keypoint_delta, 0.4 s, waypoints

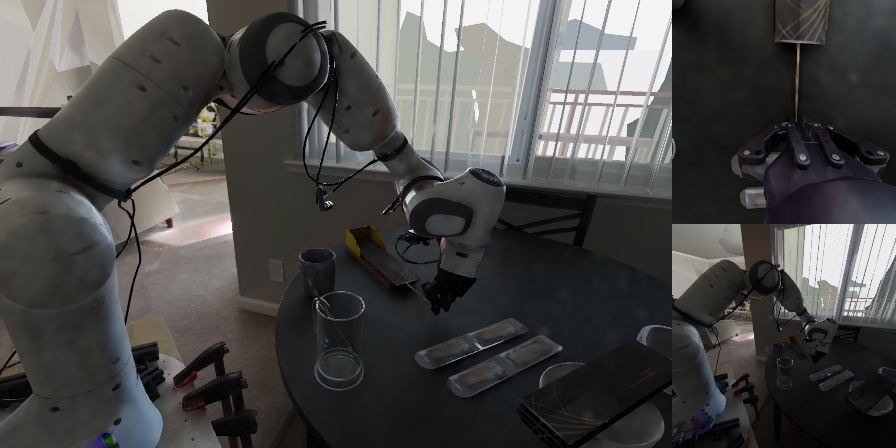R 247 530 753, -9 97 21, 91 0 41, 24. Camera 562, 0 39 92, 100 -1 0

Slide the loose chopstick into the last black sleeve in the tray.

R499500500522507456513507453
